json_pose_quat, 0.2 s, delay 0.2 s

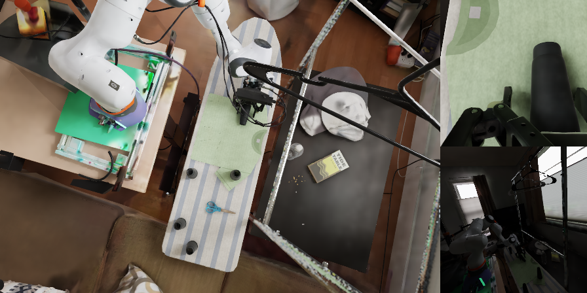R 440 166 147, 6 -56 -83, -100 -8 -1, 66. Camera 435 -202 1425, -5 15 -99, 95 30 0
{"arm": {"position": [0.440, 0.166, 0.147], "rotation": [0.193, 0.702, -0.650, 0.219], "gripper": 0.066}}

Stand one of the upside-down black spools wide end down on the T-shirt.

{"arm": {"position": [0.435, 0.163, 0.161], "rotation": [0.073, 0.734, -0.671, 0.075], "gripper": 0.065}}
